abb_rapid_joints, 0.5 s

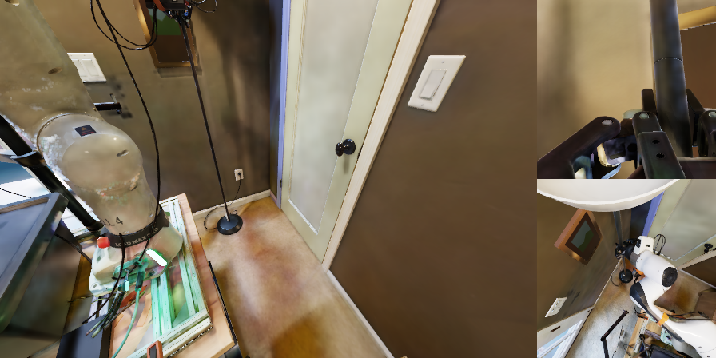R joints 23 -4 36 -102 8 150 -5, 629 -344 1331, 69 -35 -63, 45 89 1, 18. Camera -419 -138 1221, 69 -41 -59, -52 -85 -1
MoveAbsJ [23.2,-4.5,36.5,-102.4,7.5,149.6,-5.3], vmax, fine, tool0;
g_MoveTo 17.6;

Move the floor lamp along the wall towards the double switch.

MoveAbsJ [23.8,-10.9,38.9,-103.3,5.0,146.7,2.3], vmax, fine, tool0;
g_MoveTo 0.0;
